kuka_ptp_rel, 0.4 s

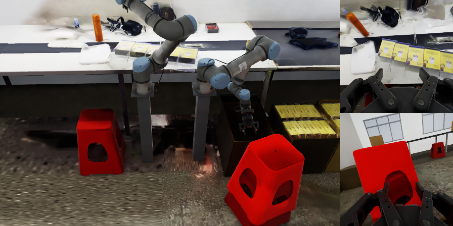R joints -155 -164 -124 -58 31 179, -253 -536 513, -99 9 -12, 11 97 -20, 67. L joints -46 -53 -109 -85 71 41, 372 273 1163, 49 1 -87, -3 -100 -3, 87. Camera -1694 81 1896, 77 -3 -63, -3 -100 0

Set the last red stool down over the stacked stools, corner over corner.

R: PTP_REL {A1 8.70, A2 1.31, A3 -5.74, A4 13.70, A5 4.15, A6 -3.98}
R: GRIP(66.1)
